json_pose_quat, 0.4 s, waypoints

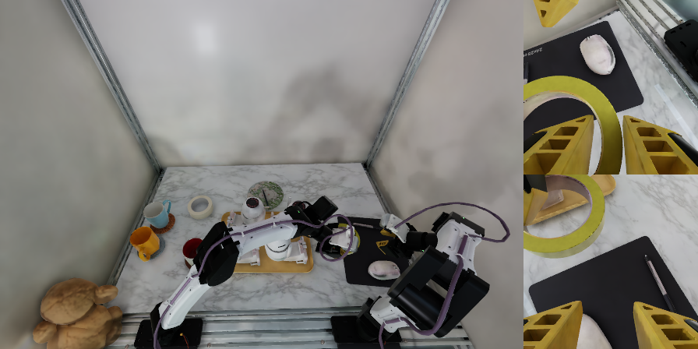R 227 -393 161, 49 47 -74, 81 -56 17, 41. L 200 -266 136, -23 -74 -63, -90 41 -16, 22. Camera -116 -2 841, 69 1 -72, -1 -100 -2
{"right": {"position": [0.227, -0.393, 0.161], "rotation": [0.093, -0.810, -0.459, -0.352], "gripper": 0.041}, "left": {"position": [0.200, -0.266, 0.136], "rotation": [0.317, 0.459, -0.779, 0.287], "gripper": 0.022}}

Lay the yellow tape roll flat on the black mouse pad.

{"right": {"position": [0.226, -0.367, 0.166], "rotation": [0.146, -0.790, -0.475, -0.358], "gripper": 0.040}, "left": {"position": [0.176, -0.288, 0.119], "rotation": [0.353, 0.412, -0.796, 0.267], "gripper": 0.000}}
